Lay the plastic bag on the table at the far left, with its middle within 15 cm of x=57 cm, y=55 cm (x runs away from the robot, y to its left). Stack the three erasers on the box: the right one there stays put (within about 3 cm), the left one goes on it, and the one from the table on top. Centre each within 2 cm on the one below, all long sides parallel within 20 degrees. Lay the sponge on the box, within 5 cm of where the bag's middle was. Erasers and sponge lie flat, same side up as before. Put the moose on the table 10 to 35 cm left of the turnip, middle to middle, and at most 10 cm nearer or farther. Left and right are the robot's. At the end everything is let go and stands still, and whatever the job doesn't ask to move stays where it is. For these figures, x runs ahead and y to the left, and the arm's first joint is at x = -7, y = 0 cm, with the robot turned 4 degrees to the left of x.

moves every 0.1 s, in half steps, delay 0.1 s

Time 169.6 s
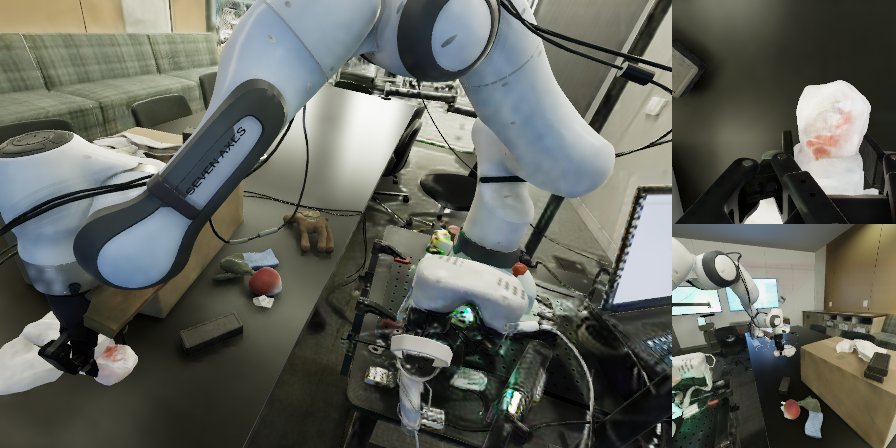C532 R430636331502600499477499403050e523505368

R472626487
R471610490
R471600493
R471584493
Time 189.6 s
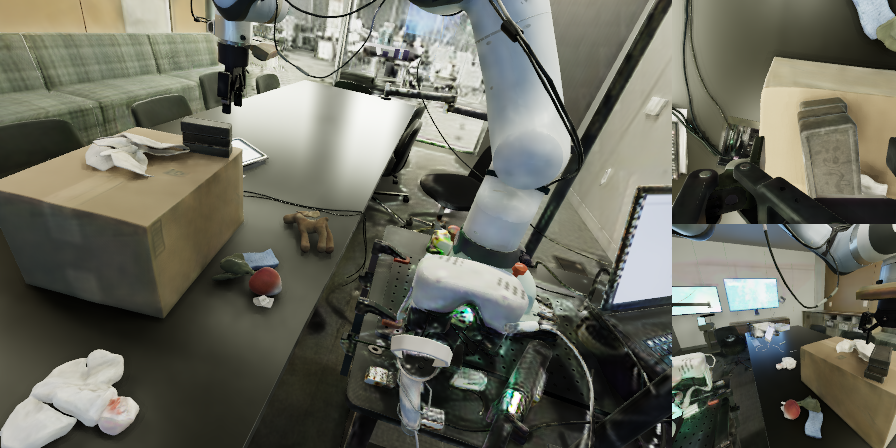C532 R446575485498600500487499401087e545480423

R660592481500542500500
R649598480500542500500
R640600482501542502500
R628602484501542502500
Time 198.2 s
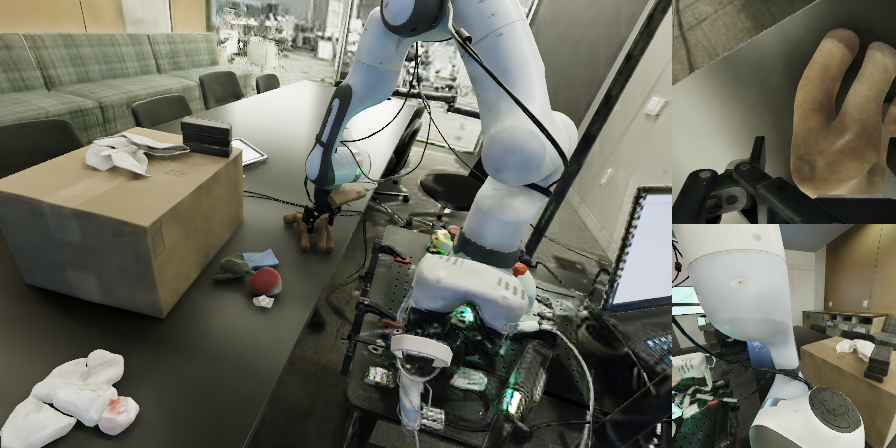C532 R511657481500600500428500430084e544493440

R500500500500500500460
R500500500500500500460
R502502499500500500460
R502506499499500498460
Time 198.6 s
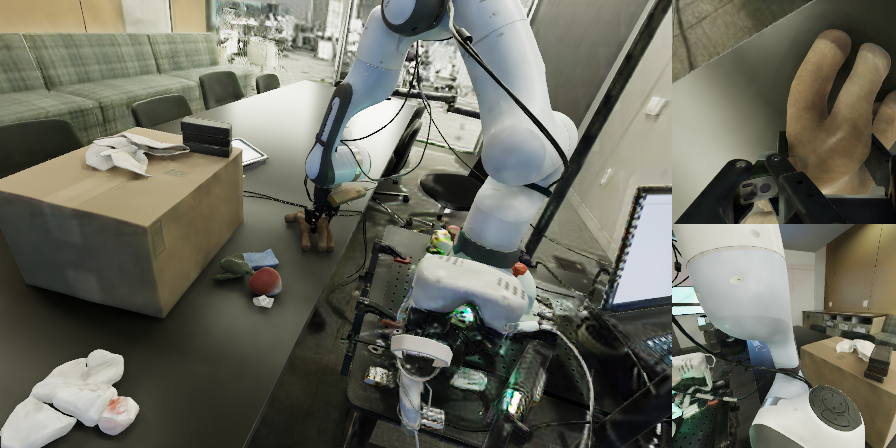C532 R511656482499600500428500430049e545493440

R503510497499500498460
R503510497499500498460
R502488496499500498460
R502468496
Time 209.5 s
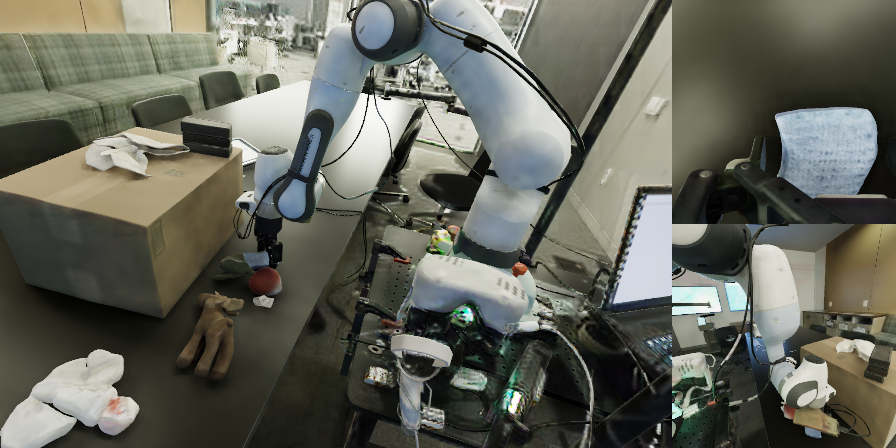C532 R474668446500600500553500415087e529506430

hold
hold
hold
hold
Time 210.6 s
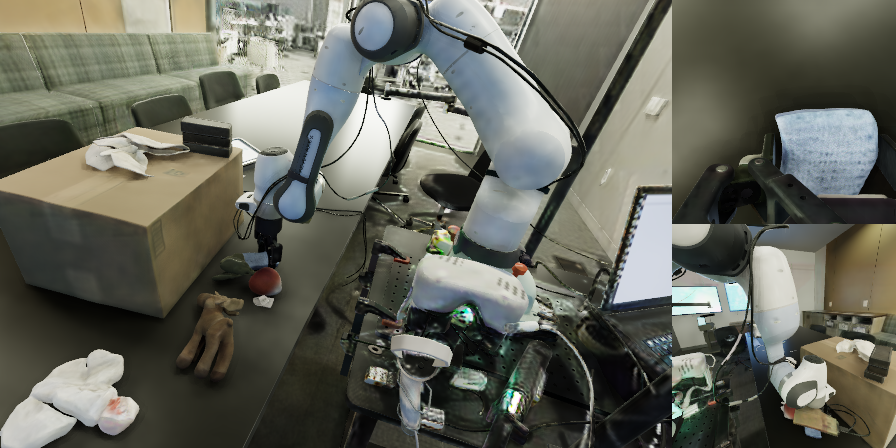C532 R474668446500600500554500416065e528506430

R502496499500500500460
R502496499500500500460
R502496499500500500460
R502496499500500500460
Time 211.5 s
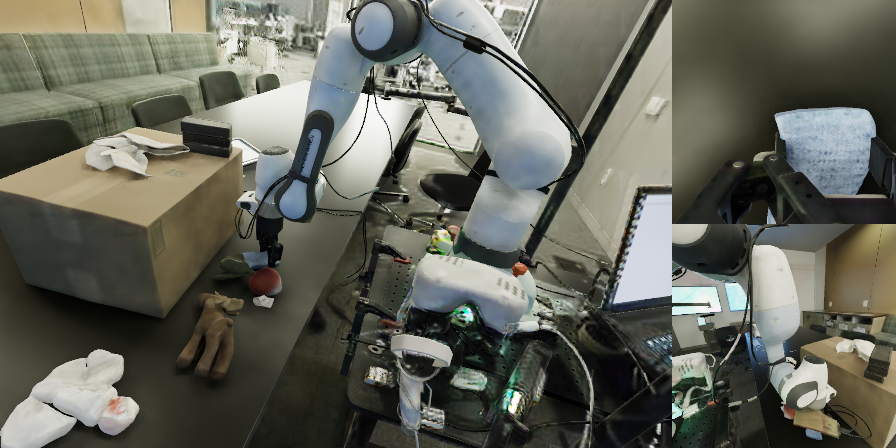C532 R475668448500600501553501415059e529505431

R533494538
R530488535
R530480530
R522460521
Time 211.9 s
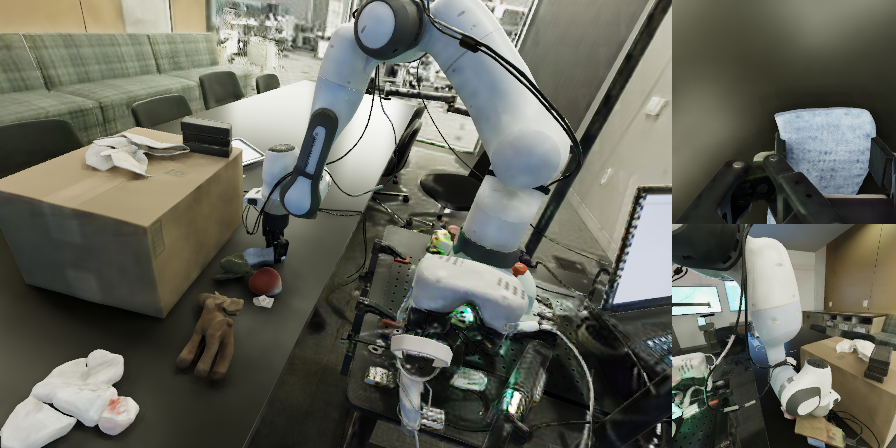C532 R479667454500600501552500415059e532504433

R516440513
R509414505
R509396498
R511374491
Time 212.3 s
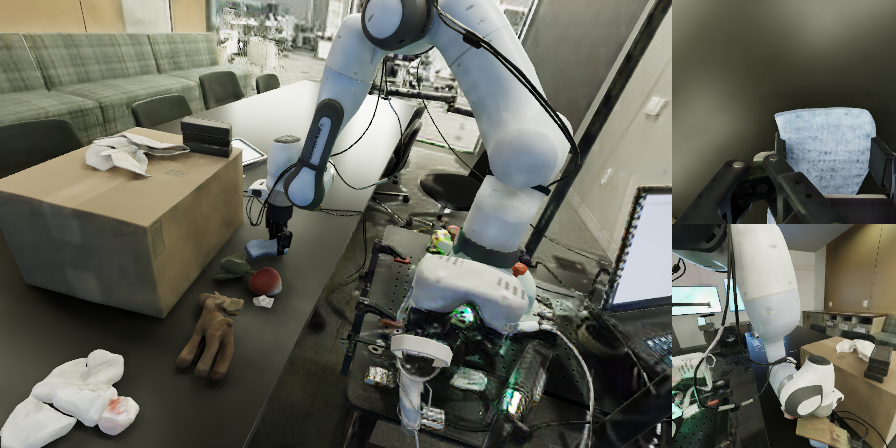C532 R479659456498600502552503415059e536498433

R515360490496496495490
R514340486496498495490
R513328482495498494490
R507318474495498494490
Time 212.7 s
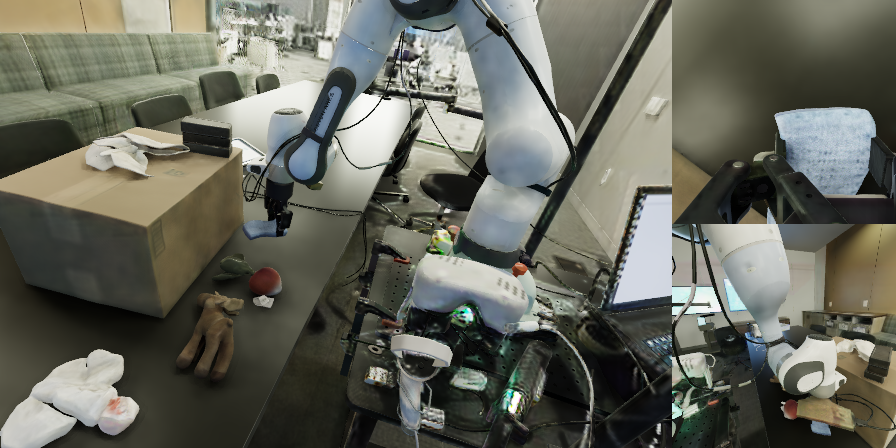C532 R477639456498600502553503415059e545484429

R501314466495498494490
R488318453496498495490
R479324442496498495490
R458342426496498495490
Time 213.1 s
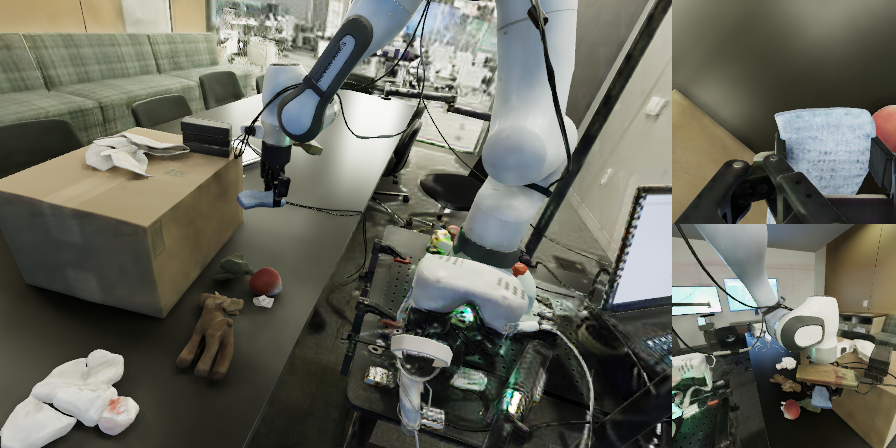C532 R472613452498600502552503415059e555471420

R442358416495498497490
R415386404493498495490
R393410396493500495490
R374444391493502495490
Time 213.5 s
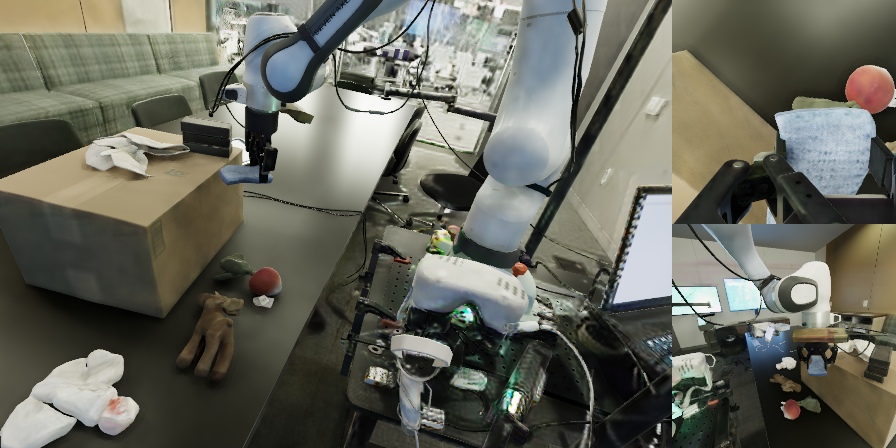C532 R462594440498600503555504416059e559466411

R362468390493504495490
R356494401493504495490
R352512412495504494490
R355522429495502494490
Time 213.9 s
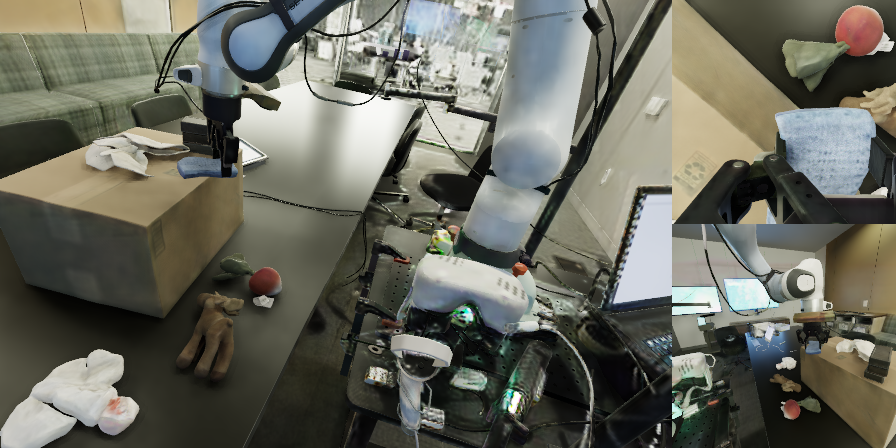C532 R444588422497600502554503416059e552470409

R360526438497502493490
R369526452497504493490
R378524460497504493490
R392528474498504494490
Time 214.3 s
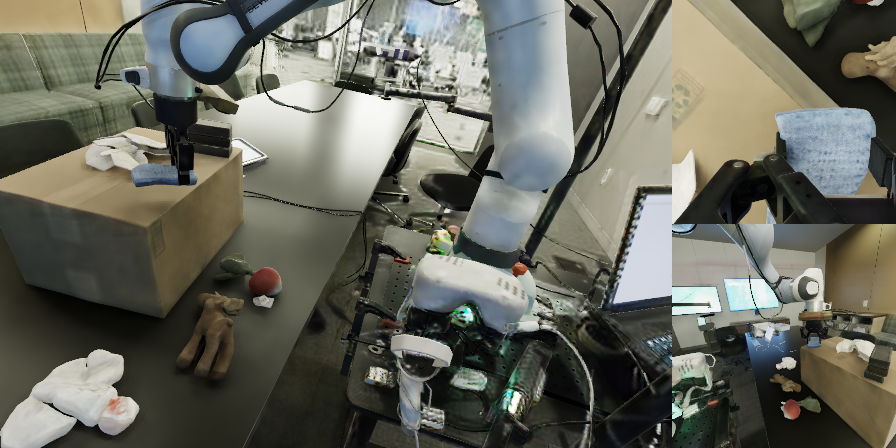C532 R426591412497600501555502416059e540479410

R404532483498504494490
R432542493499504493490
R457548501499502493490
R474544506501502494490
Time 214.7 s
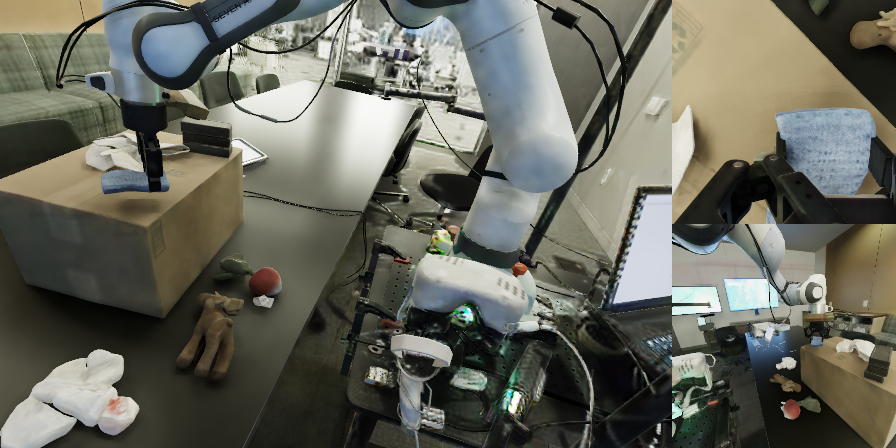C532 R416596409498600500554501416059e531488410

R485534507
R488518507
R487508506
R487502506
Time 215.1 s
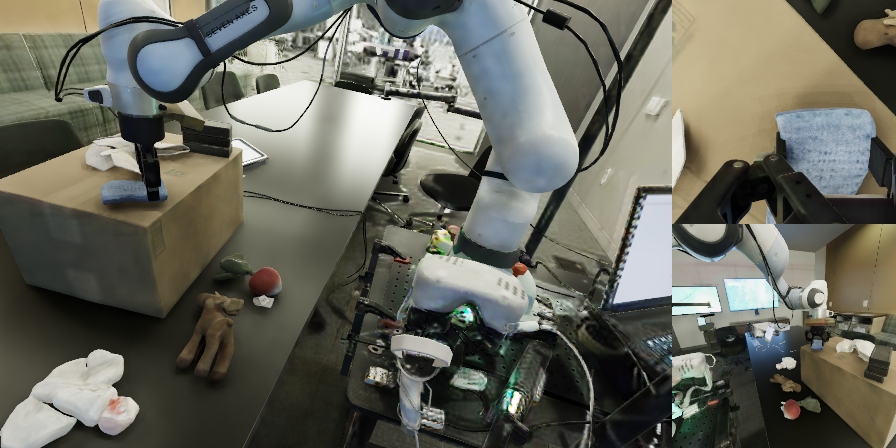C532 R416600409499600500555500416059e529491410

R488502504
R488504504
R490504503
R493504503
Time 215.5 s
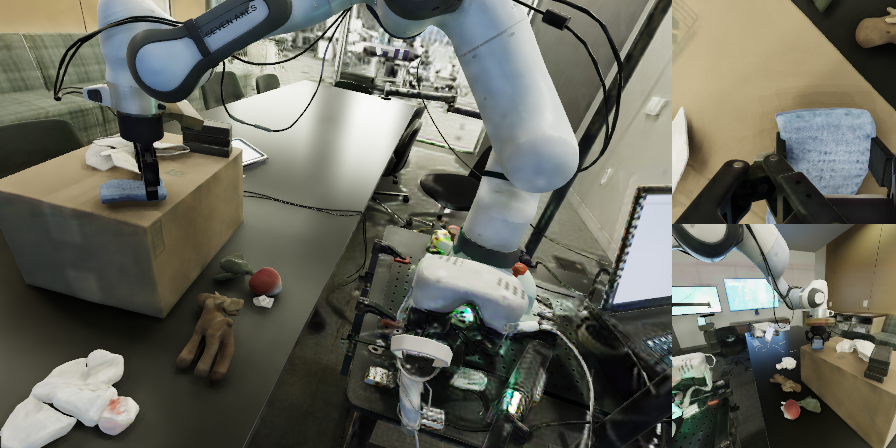C532 R415600410499600500554501416059e528492410

R497504503
hold
hold
hold
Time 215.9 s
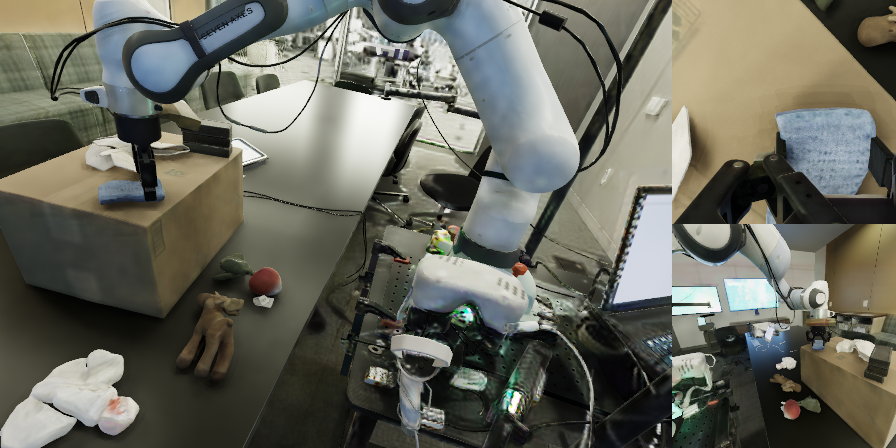C532 R414600410500600500554500416059e527493410

hold
hold
hold
hold
R502498499500500500529
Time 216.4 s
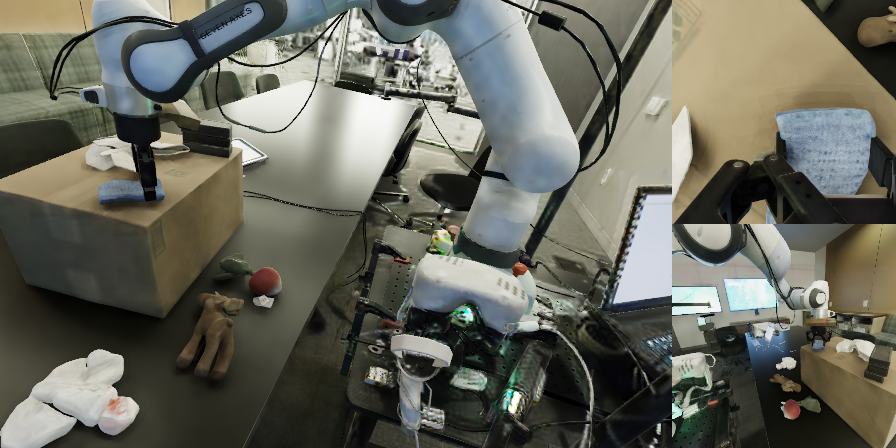C532 R414600410500600500554500416059e527493410

R502498499500500500529
R502498499500500500529
R503496500500500500521
R503474500500500500512
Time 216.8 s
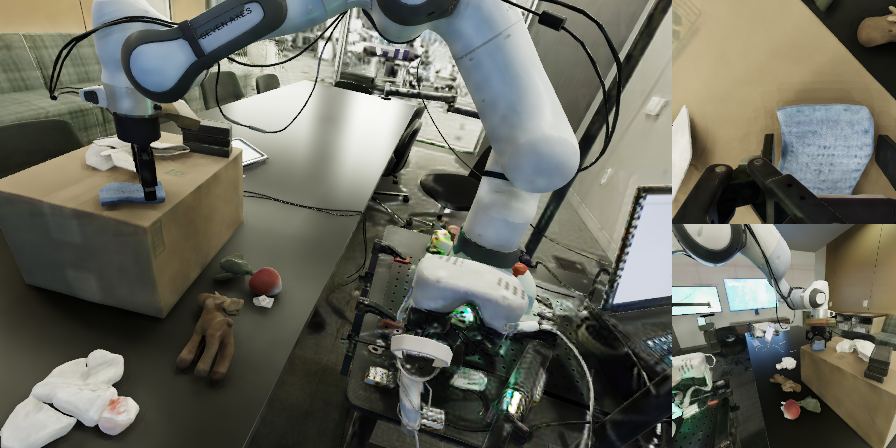C532 R414600410500600500554500416084e527493410

R503450500
R516418497
R529396495
R551394490
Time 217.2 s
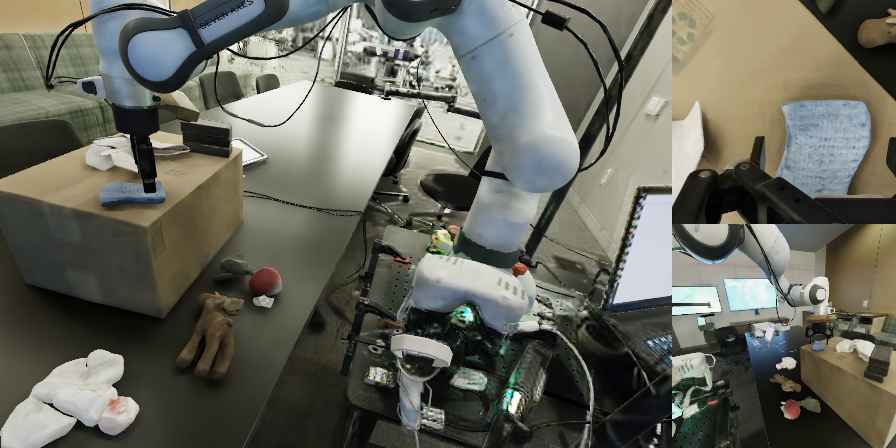C532 R414593411500600502554502416087e530490409

R571404483
R583430482493500498500
R587450484493500498500
R571474486493500498500
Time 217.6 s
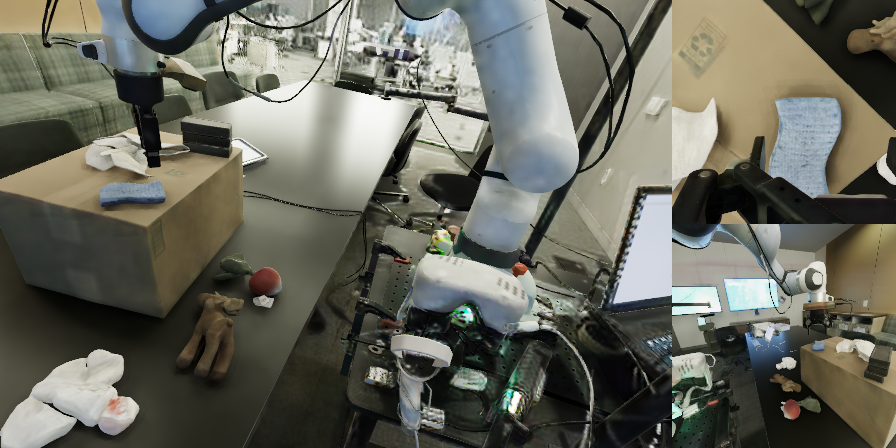C532 R420579410500600503553503415087e536482408

R551488487493498498500
R536498487493498501500
R524502486493498501500
R520502486491498502500
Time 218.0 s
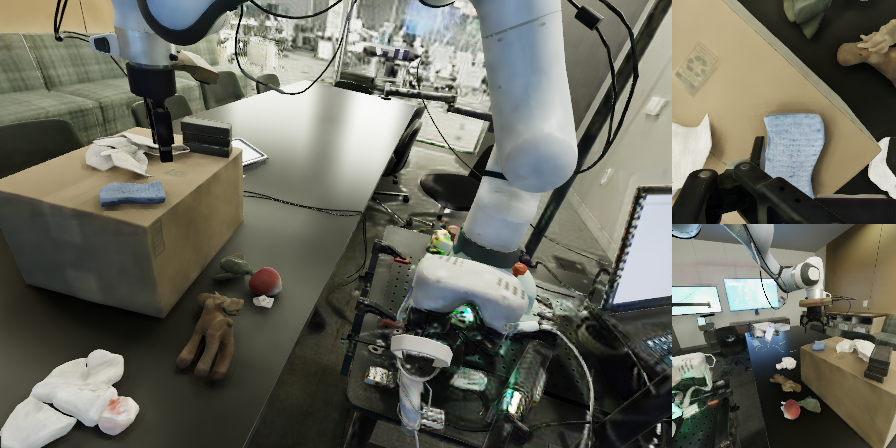C532 R425578410501600504553503415087e540478407

R516500487491498502500
R511498491493498503500
R505498496495498504500
hold
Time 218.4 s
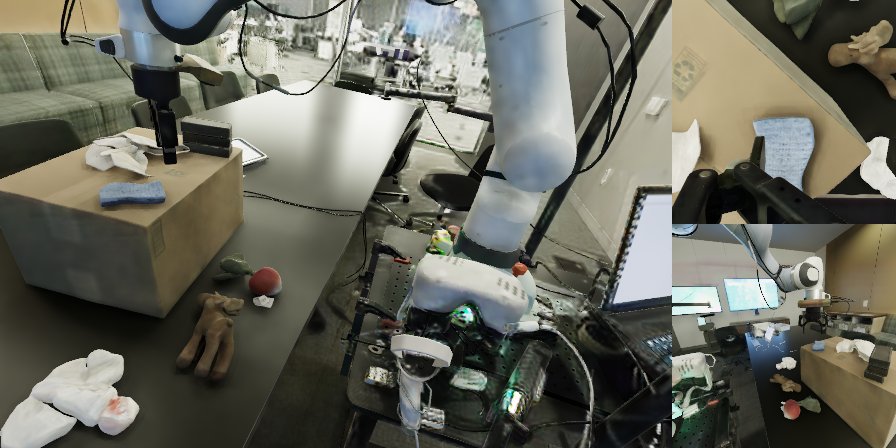C532 R427578409501600500553500415087e541477407

hold
hold
R496500498
R496500501
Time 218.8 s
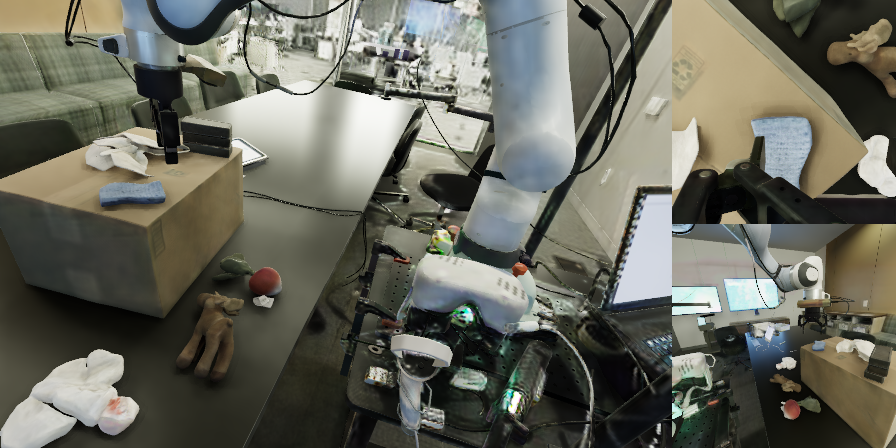C532 R427578409500600500553500415087e542476407

hold
hold
hold
hold
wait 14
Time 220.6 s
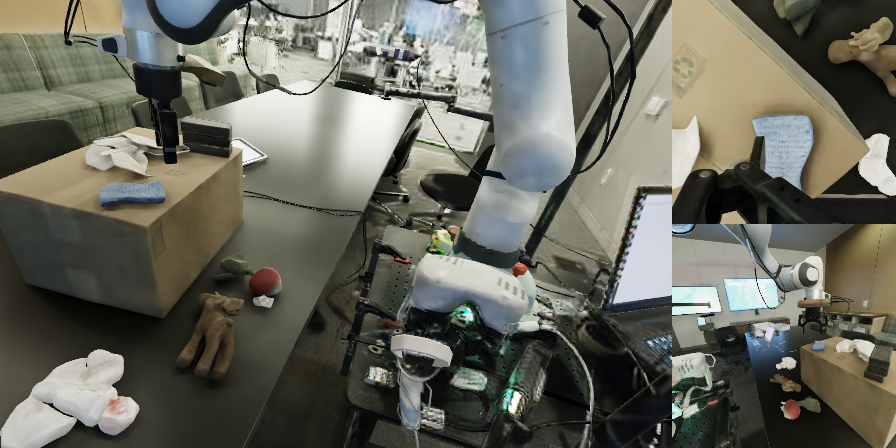C532 R426578409500600499553500415087e542476407

hold
hold
hold
hold
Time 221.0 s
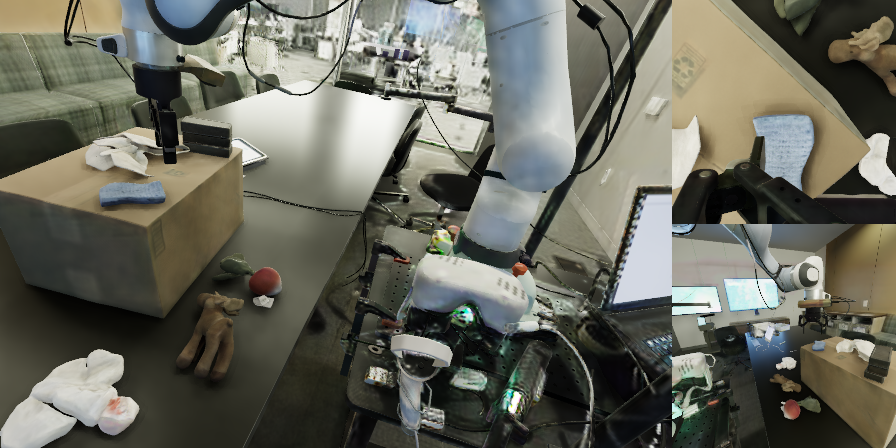C532 R426578409500600499553500415087e542476408

hold
hold
hold
hold
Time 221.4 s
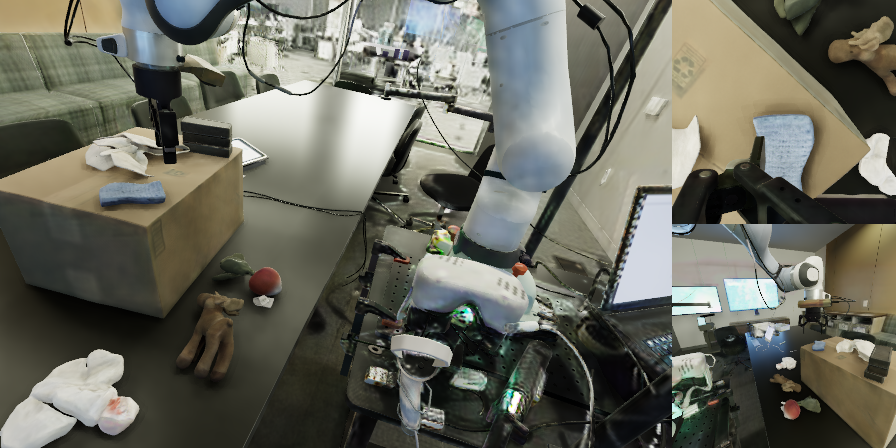C532 R426578409500600499553500415087e542476408

done
